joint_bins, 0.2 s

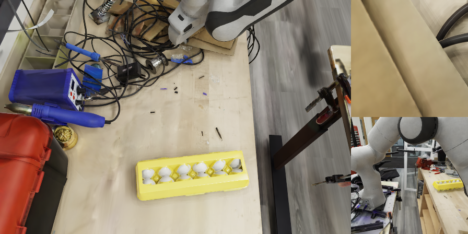R joints -23 50 0 -89 -22 139 -94, 633 -303 44, -6 -24 -97, 74 64 -21, 78. Camera 666 364 711, 2 -45 -89, -100 -6 1

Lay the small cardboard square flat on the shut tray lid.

128 128 128 128 128 128 128 255
